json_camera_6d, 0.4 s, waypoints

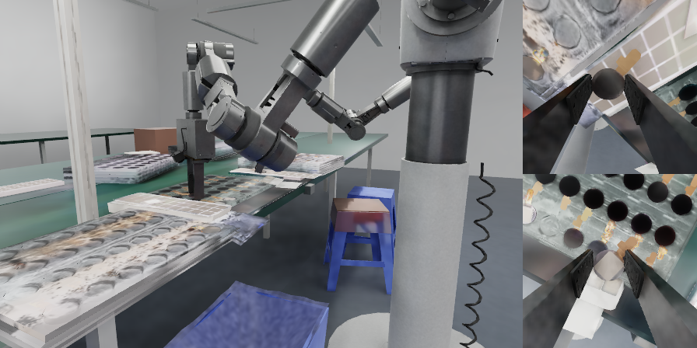R -7 -22 1159, -38 91 16, -2 -19 98, 39. L -158 42 808, 0 98 18, -46 -16 87, 39. Camera 266, -1 -98 -18
{"right": {"position": [-0.007, -0.022, 1.159], "rotation": [-0.925, -0.369, -0.089, -0.020, -0.185, 0.982], "gripper": 0.039}, "left": {"position": [-0.158, 0.042, 0.808], "rotation": [-0.888, 0.078, -0.453, -0.459, -0.161, 0.874], "gripper": 0.039}}

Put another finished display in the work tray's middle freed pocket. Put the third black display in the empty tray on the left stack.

{"right": {"position": [-0.064, 0.017, 1.070], "rotation": [-0.885, -0.331, -0.326, -0.285, -0.168, 0.944], "gripper": 0.034}, "left": {"position": [-0.184, 0.069, 0.736], "rotation": [-0.866, 0.084, -0.493, -0.500, -0.158, 0.852], "gripper": 0.034}}
